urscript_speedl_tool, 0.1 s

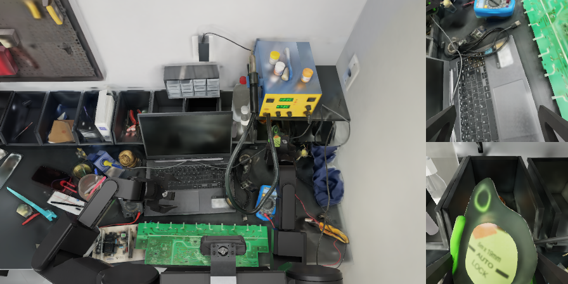R 249 1050 577, 0 39 92, 100 1 0, 67. L -131 1007 357, 73 67 15, -16 38 -91, 84. Camera 1180, 0 87 49, 100 0 0

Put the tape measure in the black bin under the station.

speedl(in_tool([0.000, 0.000, 0.000, 0.00, 0.00, 0.00]), a=5) # right
rq_move(117) # right
speedl(in_tool([0.000, 0.000, 0.000, 0.00, 0.00, 0.00]), a=5) # left
rq_move(37) # left
